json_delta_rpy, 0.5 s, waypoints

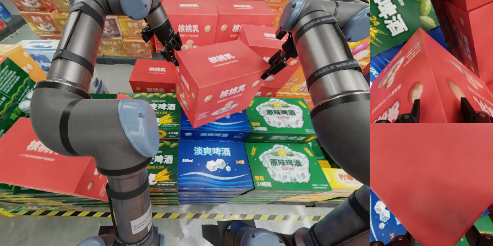R 627 -396 1259, 1 43 -90, 90 -41 -18, 64. L 717 -16 1271, -5 -44 -90, 90 -41 15, 54. Camera 90 -10 1671, 56 -4 -83, -4 -100 2

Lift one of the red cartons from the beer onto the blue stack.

{"right": {"position": {"x": 29.3, "y": 2.4, "z": -8.2}, "rotation": {"roll": 0.4, "pitch": -0.5, "yaw": 0.5}, "grip": 0.31}, "left": {"position": {"x": 22.6, "y": -4.7, "z": -6.6}, "rotation": {"roll": -0.5, "pitch": -0.5, "yaw": 0.5}, "grip": 0.20}}
